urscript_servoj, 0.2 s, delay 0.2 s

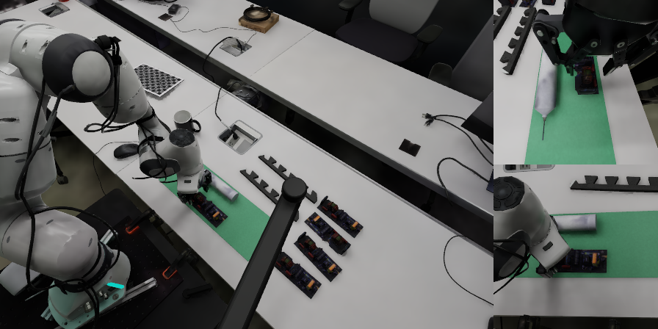R joints 25 30 -8 -149 51 175 58, 378 38 48, -1 -1 -100, -100 2 1, 71. Camera 145 -435 977, 41 39 -82, 69 -73 0
servoj([0.4364, 0.5261, -0.1418, -2.5953, 0.8934, 3.0527, 1.0153])
rq_move(47)

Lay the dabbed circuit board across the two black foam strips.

servoj([0.3652, 0.5478, -0.0810, -2.5807, 0.9242, 3.0810, 0.9568])
rq_move(48)
